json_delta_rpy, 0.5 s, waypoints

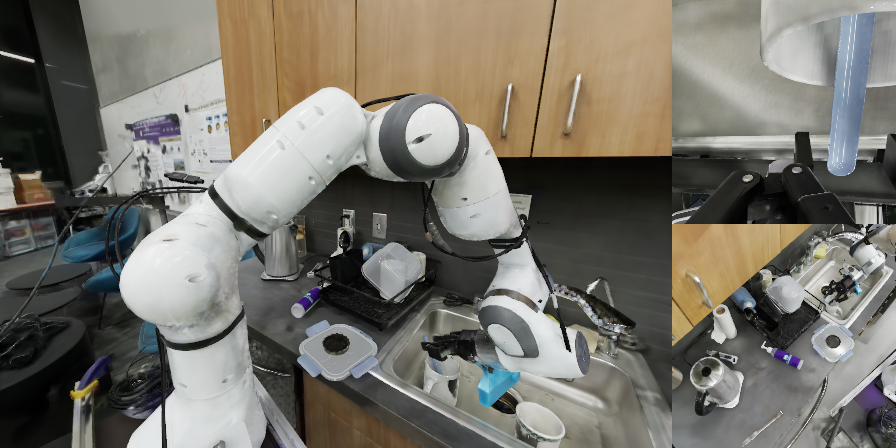R 519 -95 142, 14 85 -50, -99 16 0, 45. Camera -97 -399 638, 65 72 -24, 74 -67 -1

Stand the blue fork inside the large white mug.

{"arm": {"position": {"x": -8.7, "y": -18.2, "z": 39.0}, "rotation": {"roll": -2.3, "pitch": 1.2, "yaw": 0.3}}}
